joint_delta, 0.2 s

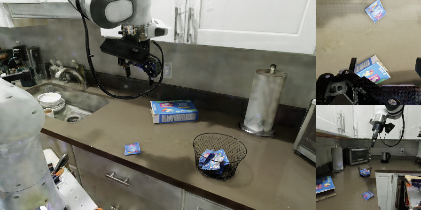R joints 9 -36 -13 -154 9 131 -26, 404 24 349, 19 23 -95, -35 92 16, 88. Camera -21 -502 596, 62 64 -45, 71 -70 0

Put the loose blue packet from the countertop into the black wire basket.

R506511501492499516490500
